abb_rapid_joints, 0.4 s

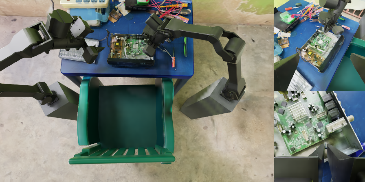R joints 3 124 92 -35 -3 -6, 292 -67 28, 20 34 -92, 87 -50 0, 3. L joints 1 71 73 -44 1 1, 186 173 268, 38 -64 -67, -86 -51 -1, 86. Camera -176 10 897, 22 0 -98, -2 -100 -1
T_ROB_R: MoveAbsJ [3.0,124.2,92.1,-34.6,-2.8,-6.0], vmax, fine, tool0;
T_ROB_R: g_MoveTo 3.4;
T_ROB_L: MoveAbsJ [0.7,71.1,72.9,-44.0,0.8,1.4], vmax, fine, tool0;
T_ROB_L: g_MoveTo 86.0;

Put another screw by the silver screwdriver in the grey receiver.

T_ROB_R: MoveAbsJ [3.0,124.1,92.4,-35.2,-2.8,-6.0], vmax, fine, tool0;
T_ROB_R: g_MoveTo 17.3;
